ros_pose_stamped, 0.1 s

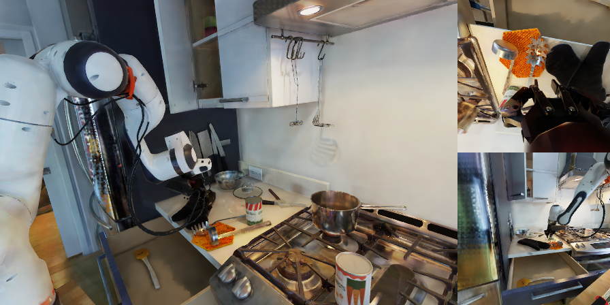R 599 75 110, 28 -8 -96, 12 99 -5, 40. Camera -8 -572 552, 75 62 -24, 62 -78 -8
pose: {position: {x: 0.5989, y: 0.0745, z: 0.1102}, orientation: {x: 0.056, y: 0.988, z: -0.034, w: 0.142}}
gripper: {position: 0.0400}

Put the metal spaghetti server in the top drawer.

pose: {position: {x: 0.6280, y: 0.0555, z: 0.1040}, orientation: {x: 0.113, y: 0.982, z: -0.028, w: 0.150}}
gripper: {position: 0.0392}
